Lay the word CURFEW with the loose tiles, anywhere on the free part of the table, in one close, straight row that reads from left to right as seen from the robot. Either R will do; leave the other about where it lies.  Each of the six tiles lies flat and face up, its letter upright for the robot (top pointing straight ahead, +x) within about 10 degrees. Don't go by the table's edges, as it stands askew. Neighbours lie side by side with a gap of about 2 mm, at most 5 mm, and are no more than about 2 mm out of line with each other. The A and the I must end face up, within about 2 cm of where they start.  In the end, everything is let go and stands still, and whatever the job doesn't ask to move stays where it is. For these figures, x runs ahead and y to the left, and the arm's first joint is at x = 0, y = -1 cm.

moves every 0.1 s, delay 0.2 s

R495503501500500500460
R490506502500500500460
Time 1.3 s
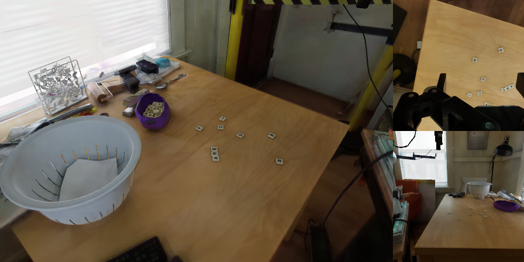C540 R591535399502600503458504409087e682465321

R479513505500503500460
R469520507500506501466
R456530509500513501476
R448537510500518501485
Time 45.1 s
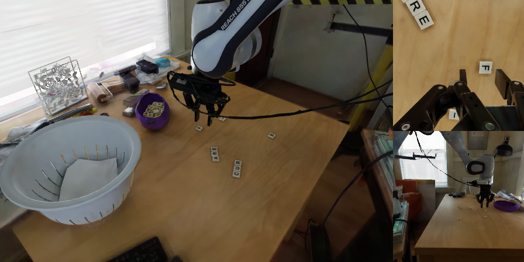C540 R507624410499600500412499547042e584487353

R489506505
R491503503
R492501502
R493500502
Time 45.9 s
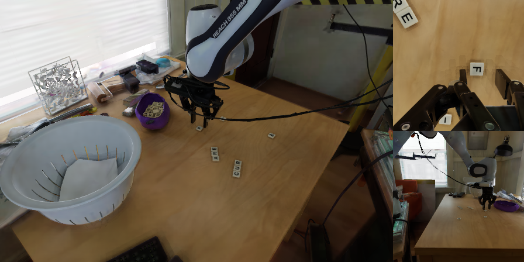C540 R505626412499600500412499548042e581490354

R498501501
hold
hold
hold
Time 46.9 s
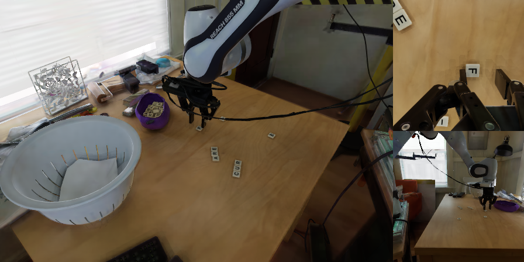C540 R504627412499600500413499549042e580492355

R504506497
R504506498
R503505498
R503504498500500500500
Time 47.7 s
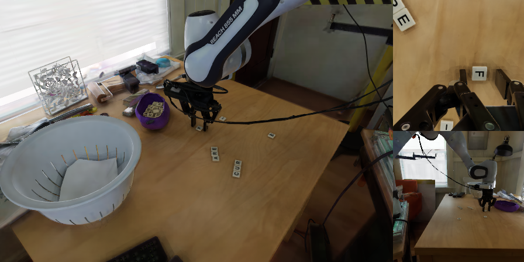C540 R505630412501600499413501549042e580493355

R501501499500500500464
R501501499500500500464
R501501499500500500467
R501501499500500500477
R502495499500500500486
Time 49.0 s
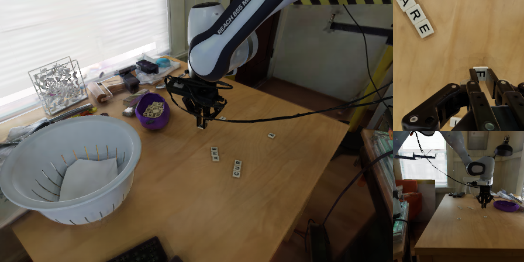C540 R508624405500600498411501546017e584486352

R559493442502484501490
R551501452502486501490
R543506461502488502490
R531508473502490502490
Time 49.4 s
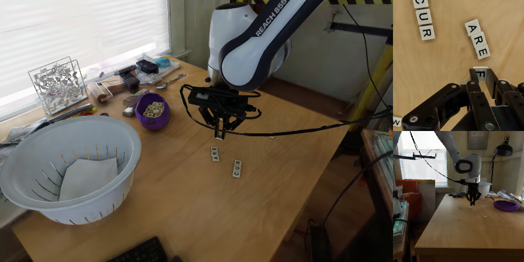C540 R524622386501600499406501534017e593475346

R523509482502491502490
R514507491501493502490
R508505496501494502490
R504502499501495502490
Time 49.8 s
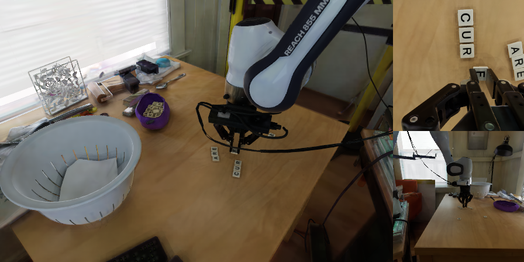C540 R531626379501600499404501529017e595473344

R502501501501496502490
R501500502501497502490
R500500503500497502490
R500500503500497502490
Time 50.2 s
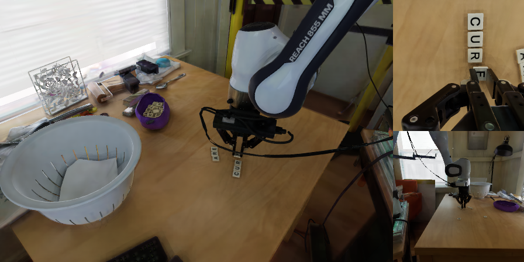C540 R532627378501600500404501527017e595473343

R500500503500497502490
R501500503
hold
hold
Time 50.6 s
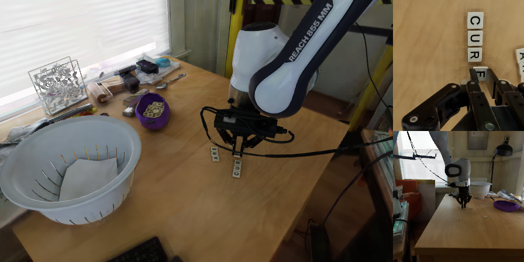C540 R532627379500600500403500526017e595473344

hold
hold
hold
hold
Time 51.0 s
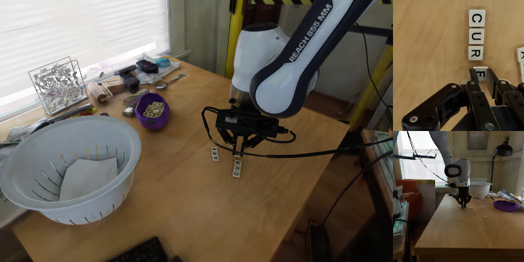C540 R532627379499600500403499524017e596473344

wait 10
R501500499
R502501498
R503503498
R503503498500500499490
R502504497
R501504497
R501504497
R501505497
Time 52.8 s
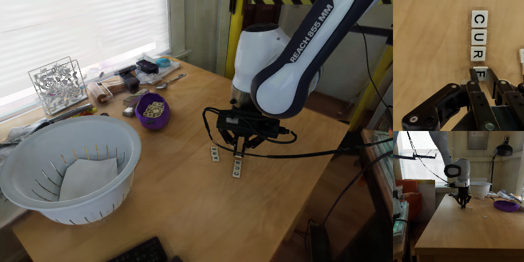C540 R533628378500600499403500525017e596473344

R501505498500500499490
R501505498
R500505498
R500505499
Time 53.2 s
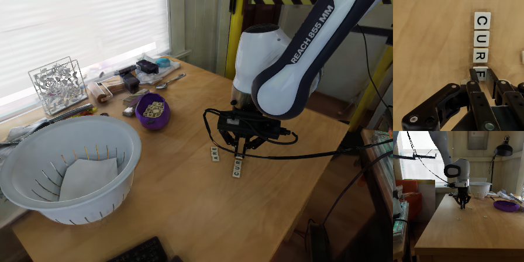C540 R534628378500600499403500524017e596473344

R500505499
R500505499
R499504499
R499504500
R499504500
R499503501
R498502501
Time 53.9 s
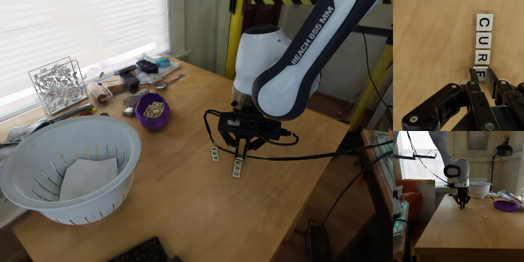C540 R534629377501600499403501524017e595473344

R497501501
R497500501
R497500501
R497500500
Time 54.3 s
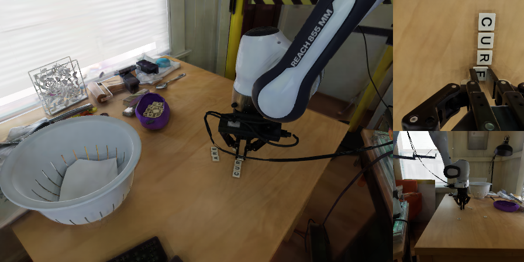C540 R535629378501600499403501524017e595473344

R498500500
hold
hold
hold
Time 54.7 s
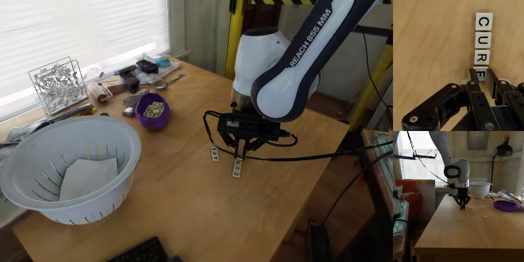C540 R534629378500600499403501524017e595473344

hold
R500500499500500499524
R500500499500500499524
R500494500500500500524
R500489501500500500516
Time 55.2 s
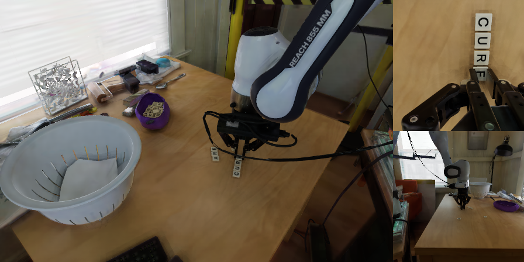C540 R534629378500600499403501524022e595473344

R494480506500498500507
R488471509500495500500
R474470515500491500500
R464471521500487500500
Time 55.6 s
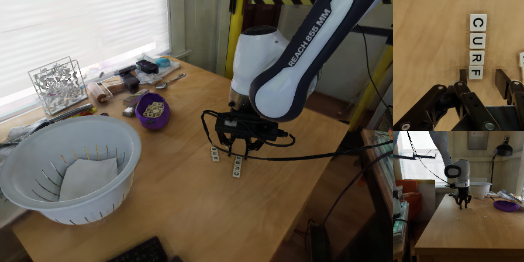C540 R531628379499600500403499524042e595473344

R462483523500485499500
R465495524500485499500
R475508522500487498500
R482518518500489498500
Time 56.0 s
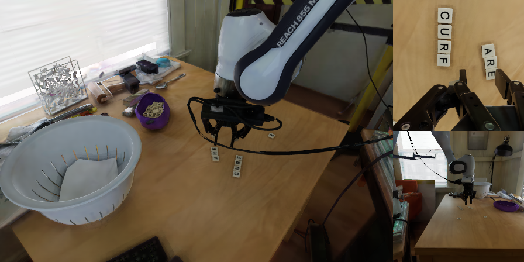C540 R519620383497600501401497514042e594474344

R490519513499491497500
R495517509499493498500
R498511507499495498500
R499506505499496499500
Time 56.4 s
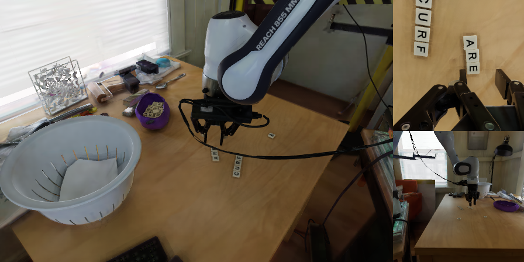C540 R514625386498600501400497508042e590478346

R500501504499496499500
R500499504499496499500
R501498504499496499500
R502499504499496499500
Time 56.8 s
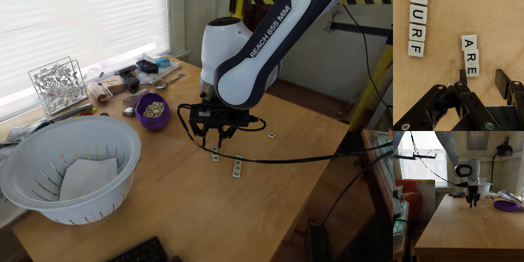C540 R514627387498600502400498507042e588480347

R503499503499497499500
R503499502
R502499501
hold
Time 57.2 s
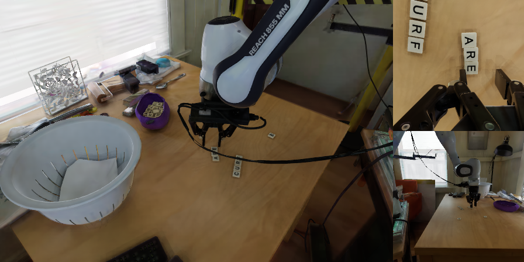C540 R514627388498600501400498505042e588480347

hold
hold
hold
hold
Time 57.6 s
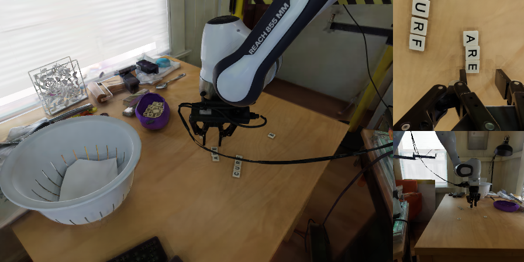C540 R514627388499600500400499504042e588480348

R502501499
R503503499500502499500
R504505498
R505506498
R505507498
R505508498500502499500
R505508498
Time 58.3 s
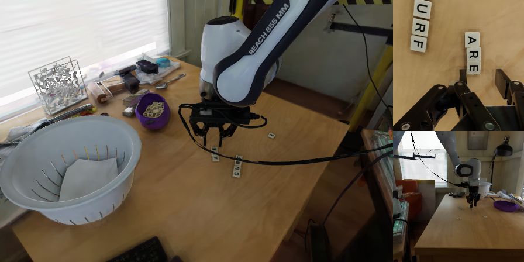C540 R515627388500600500400500504042e588480348

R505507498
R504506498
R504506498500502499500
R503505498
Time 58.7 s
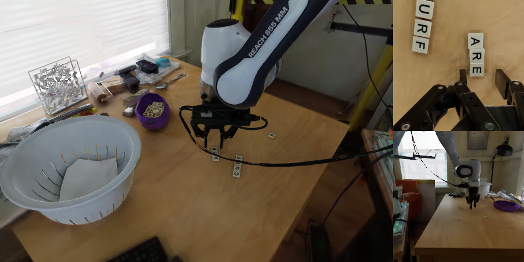C540 R515628387500600500400500504042e587481348

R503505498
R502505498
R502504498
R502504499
